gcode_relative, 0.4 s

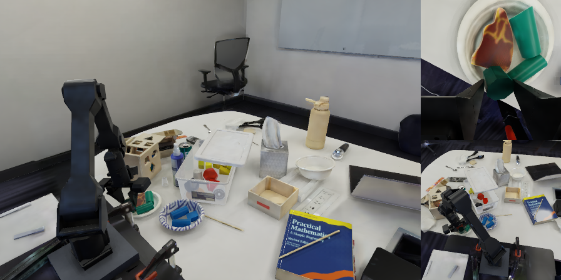R 214 263 45, 5 -14 -99, 52 -84 14, 37. Camera -104 -474 646, 63 64 -44, 70 -72 -3

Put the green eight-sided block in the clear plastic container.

G91 G1 X14.8 Y-7.2 Z71.7 A0.7 B-0.2 C0.0 S22.6
